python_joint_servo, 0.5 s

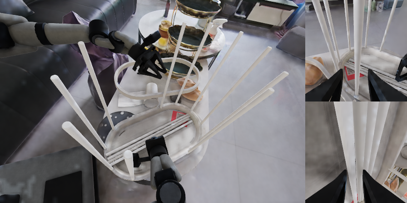R joints -19 3 -22 -75 -103 -63 -22, 495 91 31, 16 67 -73, -11 75 66, 22. L joints -7 62 1 -107 48 17 -44, 551 272 226, 63 -70 -34, -74 -68 1, 35. Camera 382 -58 565, 25 52 -82, 95 -28 11
right.servo_j([-0.337, 0.058, -0.388, -1.313, -1.798, -1.092, -0.384])
right.gripper.move(0.022)
left.servo_j([-0.127, 1.075, 0.020, -1.873, 0.836, 0.289, -0.771])
left.gripper.move(0.035)

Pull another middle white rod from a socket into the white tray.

right.servo_j([-0.367, 0.073, -0.336, -1.336, -1.598, -1.166, -0.585])
right.gripper.move(0.023)
left.servo_j([-0.159, 1.041, -0.004, -1.863, 0.813, 0.308, -0.762])
left.gripper.move(0.036)
